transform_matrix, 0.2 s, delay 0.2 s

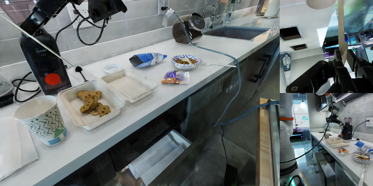R 585 344 276, 5 85 -52, -96 18 21, 14. Camera 242 450 303, 52 -65 -56, -81 -58 -8
matrix: -0.267 -0.963 0.045 0.585 -0.490 0.176 0.854 0.344 -0.830 0.206 -0.519 0.276; gripper: 0.014

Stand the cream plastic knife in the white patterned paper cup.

matrix: -0.116 -0.991 0.065 0.598 -0.418 0.108 0.902 0.407 -0.901 0.077 -0.427 0.277; gripper: 0.000
